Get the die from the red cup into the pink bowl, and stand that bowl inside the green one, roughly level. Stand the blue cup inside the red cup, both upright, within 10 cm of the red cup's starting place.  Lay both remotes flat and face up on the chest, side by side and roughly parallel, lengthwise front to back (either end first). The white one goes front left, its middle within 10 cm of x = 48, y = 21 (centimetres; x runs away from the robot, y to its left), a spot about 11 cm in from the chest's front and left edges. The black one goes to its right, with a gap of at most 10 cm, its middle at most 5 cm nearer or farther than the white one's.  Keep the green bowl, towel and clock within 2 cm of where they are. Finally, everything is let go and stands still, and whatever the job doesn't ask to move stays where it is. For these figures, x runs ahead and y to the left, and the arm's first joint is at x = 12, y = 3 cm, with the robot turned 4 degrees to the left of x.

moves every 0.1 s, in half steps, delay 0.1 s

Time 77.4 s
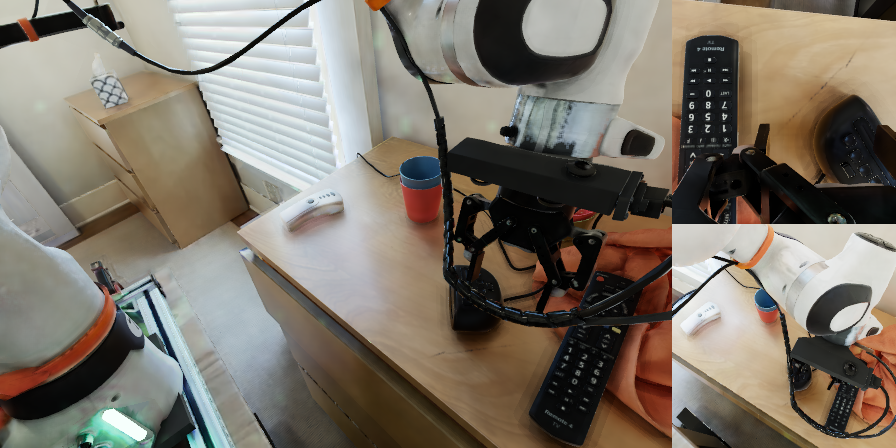C538 R533594322475593474428500569078e458456327

R527500435517496487495
R518500447515496488500
R514502454514498490500
R511502463513498492500
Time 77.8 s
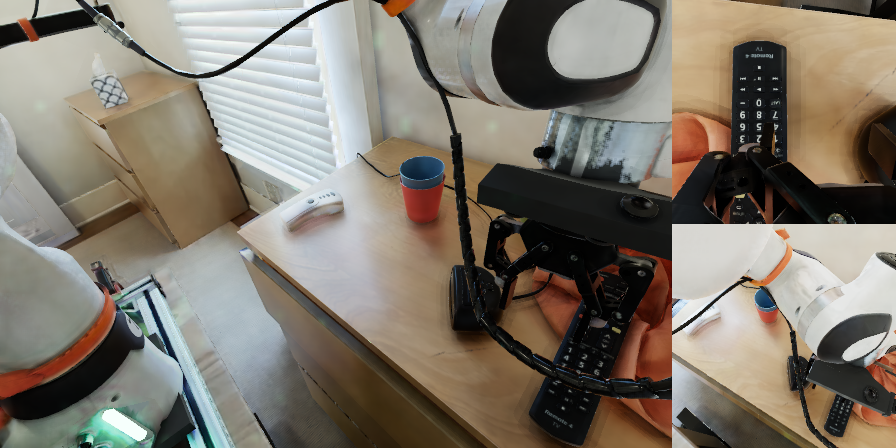C538 R539595312481596478427501568072e459456324

R509504469513498492500
R507504473513498494500
R506506477511498493500
R505506480508498494500
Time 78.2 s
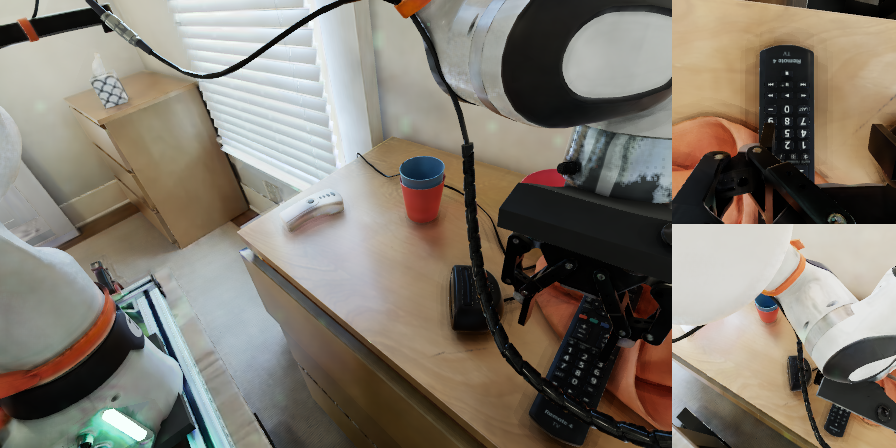C538 R542595307485597482426501568072e460456321

R503508484508498494500
R501508485508500496500
R501508485508500496500
R503506484508500496500
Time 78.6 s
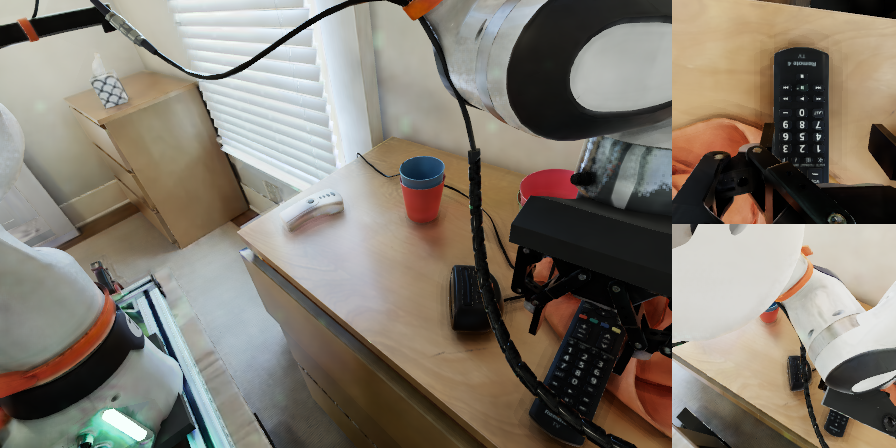C538 R544595304486598484426501568072e460456320

R501506490508498496500
R500504494506498496500
R498504499505498498500
R496504501
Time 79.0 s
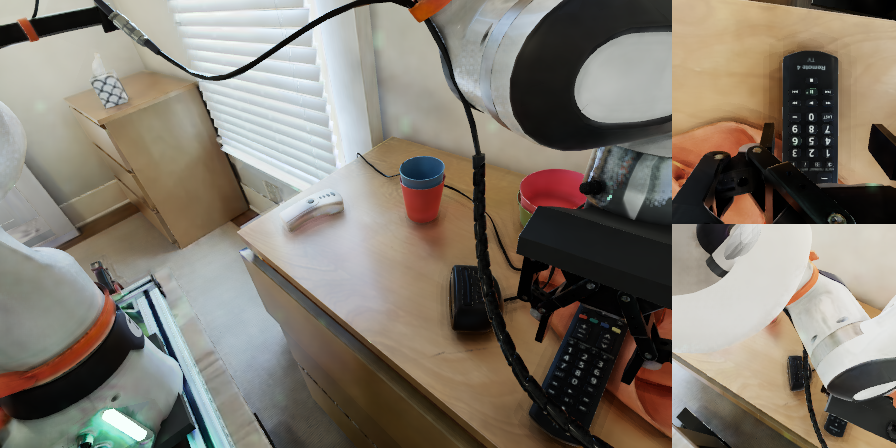C538 R545595303487598485426501567072e461456320

R495504502
R495504502
R496504501
R494502498
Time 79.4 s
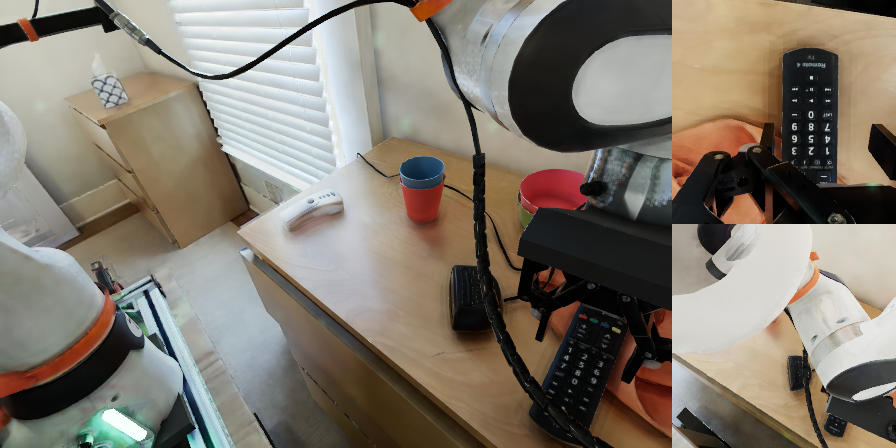C538 R545596303488598486426500567072e461456320

R495502496
R496500499
R498498499
hold
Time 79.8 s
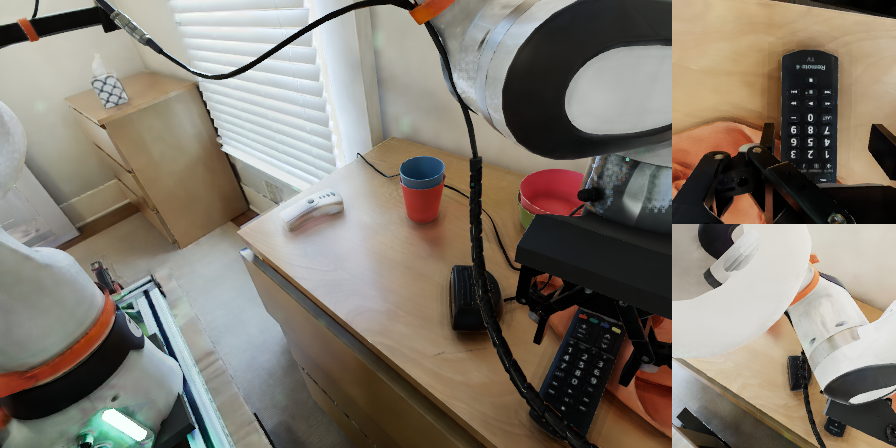C538 R544596303488598487426500567072e461456319

R499496502
R499496502
R499496502
R499496502
R499496502
R499496502
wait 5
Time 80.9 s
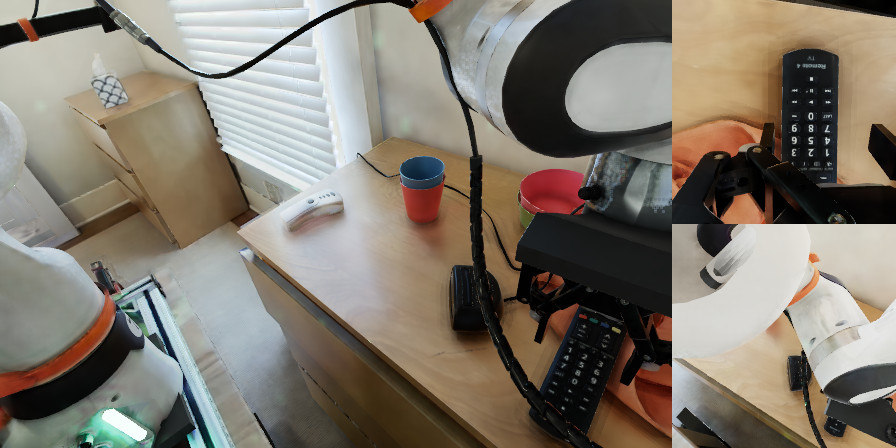C538 R544596303488598487426500567072e461456320

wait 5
R502524494
R504550489
R501570484500502500500
R500584481
R504570482
R508550490
